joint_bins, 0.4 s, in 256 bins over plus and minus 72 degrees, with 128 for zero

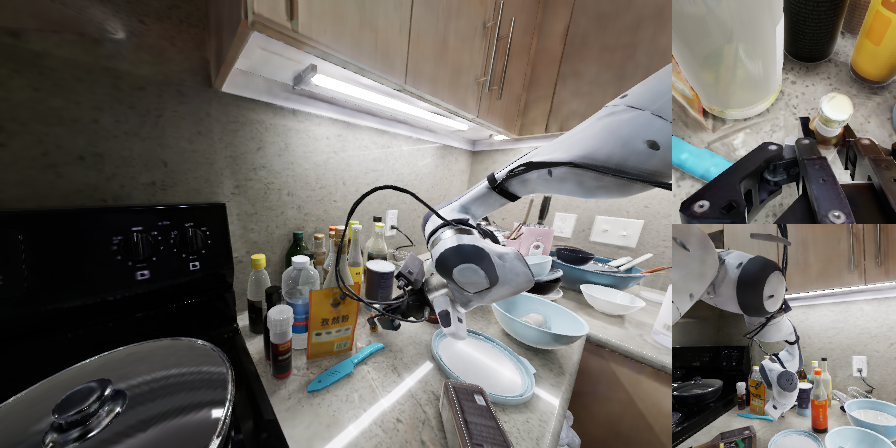R joints -26 42 30 -103 117 169 29, 728 31 36, 70 37 -62, 47 -88 0, 21. Camera 378 394 393, 81 -54 -21, -55 -84 3

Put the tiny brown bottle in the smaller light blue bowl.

116 109 139 108 103 135 149 0
